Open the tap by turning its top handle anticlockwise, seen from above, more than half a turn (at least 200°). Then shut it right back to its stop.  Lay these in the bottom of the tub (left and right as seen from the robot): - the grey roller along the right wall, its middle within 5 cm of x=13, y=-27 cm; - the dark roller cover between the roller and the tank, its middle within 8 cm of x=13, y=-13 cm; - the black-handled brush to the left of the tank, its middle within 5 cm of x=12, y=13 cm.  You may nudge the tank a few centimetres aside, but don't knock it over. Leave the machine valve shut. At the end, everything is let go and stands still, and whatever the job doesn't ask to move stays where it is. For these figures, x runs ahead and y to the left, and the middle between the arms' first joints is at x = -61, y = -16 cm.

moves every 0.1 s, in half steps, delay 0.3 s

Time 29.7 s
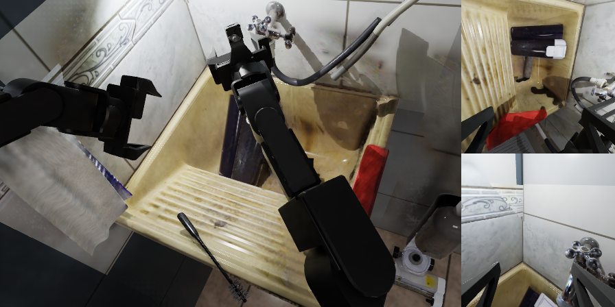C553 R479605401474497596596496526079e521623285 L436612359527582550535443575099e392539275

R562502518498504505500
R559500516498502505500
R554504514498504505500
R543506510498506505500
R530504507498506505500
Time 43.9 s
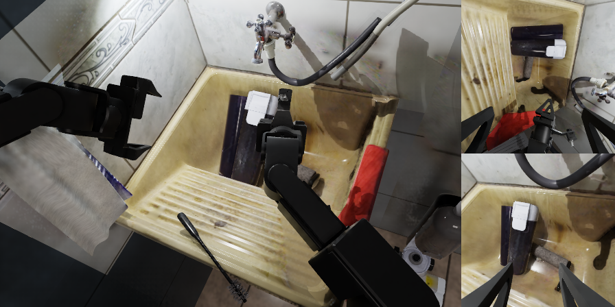C553 R497653377502559581597517485049e534636275 L436612359527582550535443575099e392539275

R540556500474524506500
R538548504479520503500
R539550503481522503500
R543564501477524502500
R537564502477522502500
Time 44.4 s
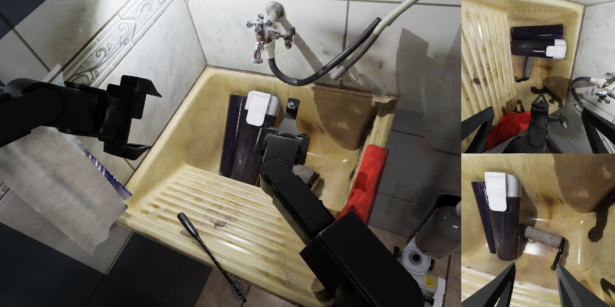C553 R500667376508575566594516471045e530637278 L436612359527582550535443575099e392539275

R539566507479522502500
R545564514479522503500
R548568512479524503500
R546550507485520501500
R544540508487518500500
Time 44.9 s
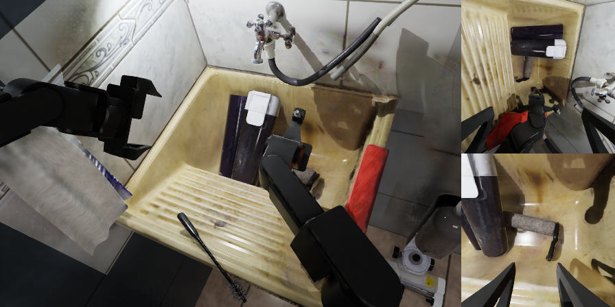C553 R502682376512585551590512459045e524638283 L436612359527582550535443575099e392539275

R541532511489516501500
R538530510491516500500e469506515
R538526506491516500500
R537526502492516502500
R535514503495516503500
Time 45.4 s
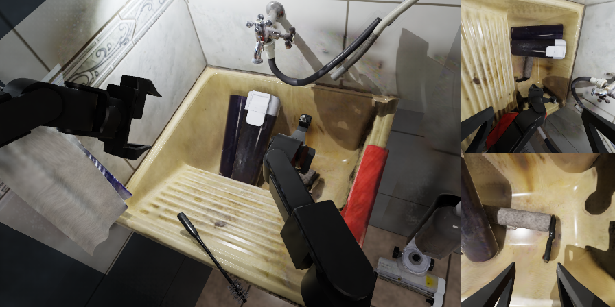C553 R505694378513591540587508452045e516640287 L436612359527582550535443575099e392539275

R533508504496514502500
R530510503496514502500
R530510503496514502500
R530510503496512502500
R530504501496512502500
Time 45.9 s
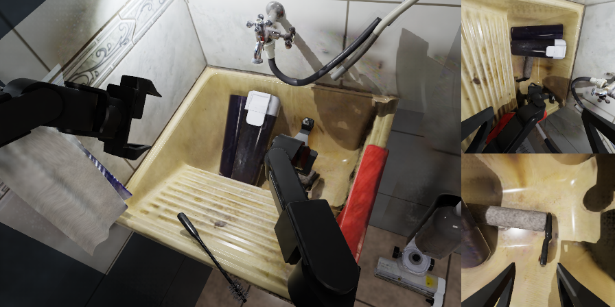C553 R507700379515593534586505449045e511641289 L436612359527582550535443575099e392539275

R530498498498512501500
R527494500500512500500
R525492501500510500500
R524492499501510502500
R527490500503510501500
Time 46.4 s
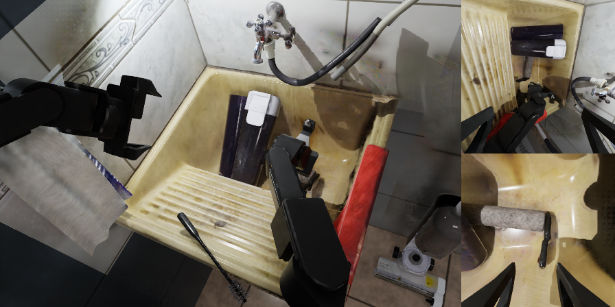C553 R508702380515594532585504447045e508641291 L436612359527582550535443575099e392539275

R522492500500506500500
R515496499
R515496499
R507494501
R504494503
